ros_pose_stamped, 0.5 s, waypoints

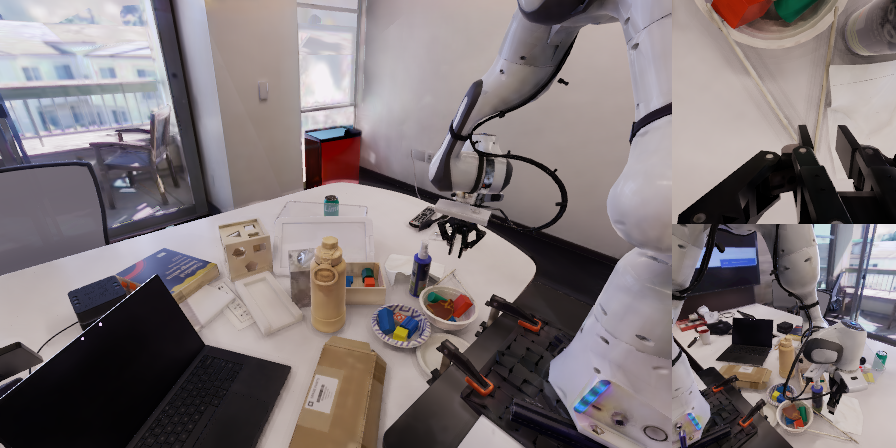R 403 -285 136, -2 6 -100, 98 21 -1, 24. Camera 44 530 667, 65 -60 -48, -67 -74 1
pose: {position: {x: 0.4026, y: -0.2852, z: 0.1356}, orientation: {x: -0.628, y: -0.778, z: -0.018, w: 0.026}}
gripper: {position: 0.0242}

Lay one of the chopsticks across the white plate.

pose: {position: {x: 0.4180, y: -0.3047, z: 0.0664}, orientation: {x: -0.645, y: -0.763, z: -0.037, w: 0.017}}
gripper: {position: 0.0241}
